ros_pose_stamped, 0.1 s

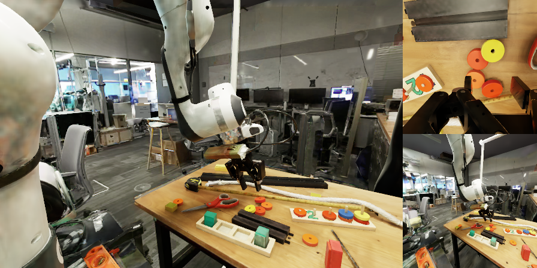R 570 66 81, 18 -23 -96, -8 96 -25, 48. Camera 65 -299 395, 62 76 -21, 77 -64 -3
pose: {position: {x: 0.5697, y: 0.0662, z: 0.0806}, orientation: {x: -0.050, y: 0.987, z: -0.123, w: 0.085}}
gripper: {position: 0.0477}

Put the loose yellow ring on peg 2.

pose: {position: {x: 0.5650, y: 0.0702, z: 0.0726}, orientation: {x: -0.053, y: 0.984, z: -0.133, w: 0.104}}
gripper: {position: 0.0473}
